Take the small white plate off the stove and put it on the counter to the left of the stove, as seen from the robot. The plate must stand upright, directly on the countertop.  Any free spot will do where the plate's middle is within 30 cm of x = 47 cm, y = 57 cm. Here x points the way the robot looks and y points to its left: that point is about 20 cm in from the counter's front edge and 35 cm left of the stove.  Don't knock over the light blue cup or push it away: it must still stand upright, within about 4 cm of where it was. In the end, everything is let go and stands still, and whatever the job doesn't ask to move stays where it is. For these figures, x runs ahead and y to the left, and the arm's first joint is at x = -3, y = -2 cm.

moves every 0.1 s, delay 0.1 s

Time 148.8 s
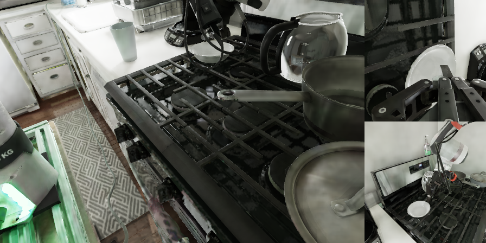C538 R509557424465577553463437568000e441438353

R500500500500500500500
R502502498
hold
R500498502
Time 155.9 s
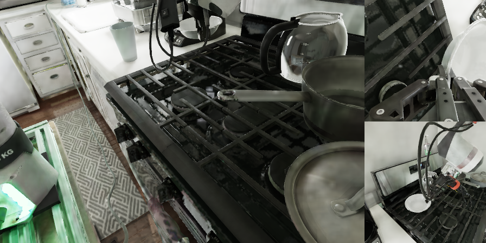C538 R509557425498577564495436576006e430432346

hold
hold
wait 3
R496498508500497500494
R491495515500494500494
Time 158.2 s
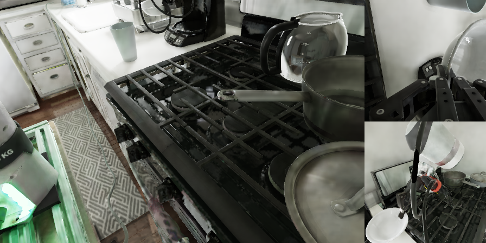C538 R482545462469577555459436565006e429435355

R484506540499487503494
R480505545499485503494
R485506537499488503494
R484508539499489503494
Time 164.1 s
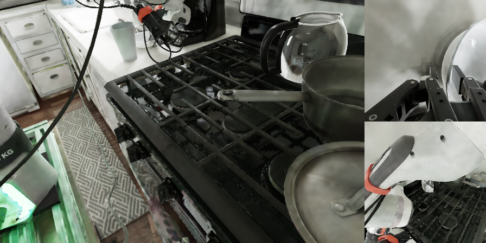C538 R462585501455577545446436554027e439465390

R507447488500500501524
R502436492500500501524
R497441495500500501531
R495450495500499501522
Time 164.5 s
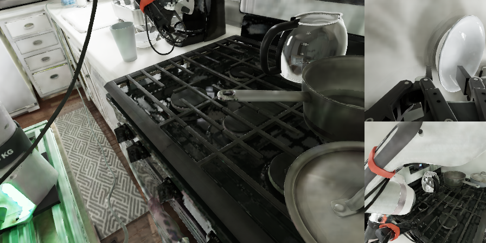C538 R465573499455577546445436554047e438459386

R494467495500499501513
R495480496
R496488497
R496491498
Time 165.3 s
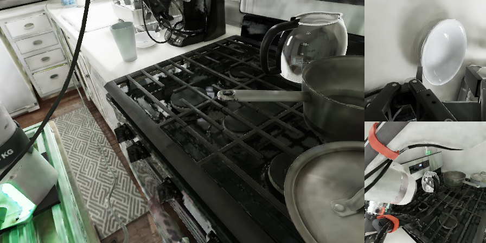C538 R464565498454577545445436554060e437455383

R499494500
hold
hold
R500503500
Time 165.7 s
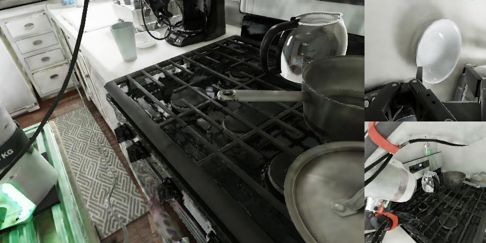C538 R463564497454577545445436554060e437454382

R500502500
hold
hold
hold
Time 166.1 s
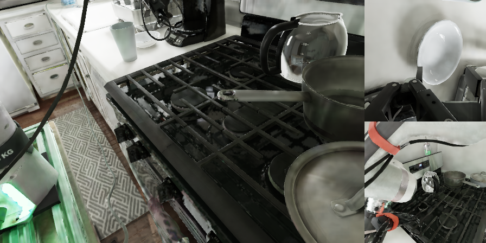C538 R463564497454577545445436554060e437454382

hold
hold
hold
hold
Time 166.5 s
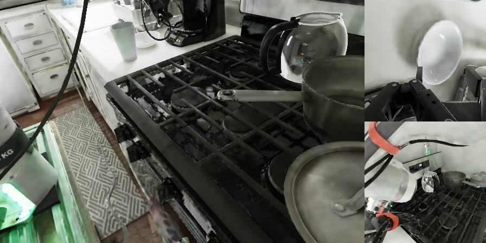C538 R463564497454577545445436554060e437454382

hold
hold
hold
hold
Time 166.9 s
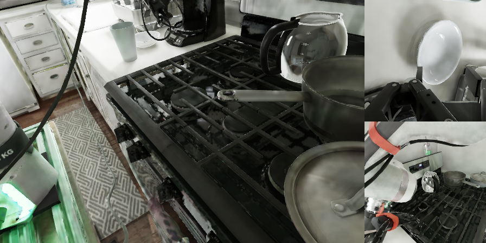C538 R463564497454577545445436554060e437454382

hold
hold
hold
hold
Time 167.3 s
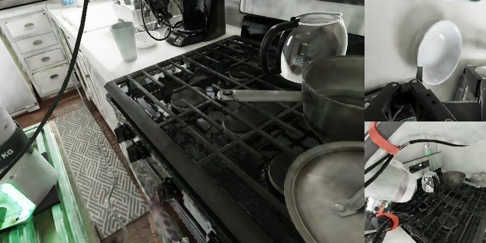C538 R463564497454577545445436554060e437454382

done
